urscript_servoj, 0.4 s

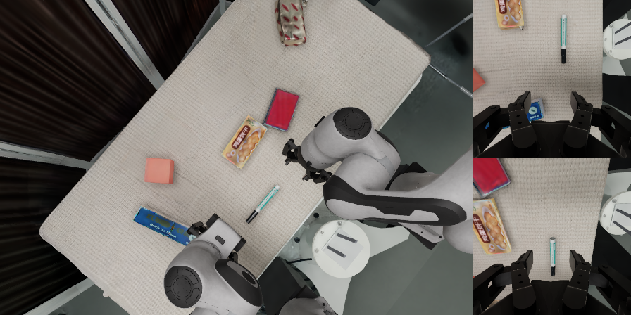R joints 21 -19 7 -164 29 148 48, 319 -54 165, -1 25 -97, -100 -1 0, 51. L joints -5 -27 6 -161 -12 133 51, 351 218 210, 0 -19 -98, -100 -3 1, 55. Camera 385 109 1190, 7 -7 -99, -74 -68 0
servoj([0.3728, -0.3375, 0.1260, -2.8553, 0.5139, 2.5786, 0.8402]) # right
rq_move(102) # right
servoj([-0.0948, -0.4753, 0.1037, -2.8056, -0.2017, 2.3224, 0.8953]) # left
rq_move(89) # left

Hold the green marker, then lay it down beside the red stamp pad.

servoj([0.5098, -0.1081, 0.1338, -2.7839, 0.7790, 2.7509, 0.6850]) # right
servoj([-0.1552, -0.3707, 0.1593, -2.8310, -0.3235, 2.4476, 1.0005]) # left
rq_move(90) # left
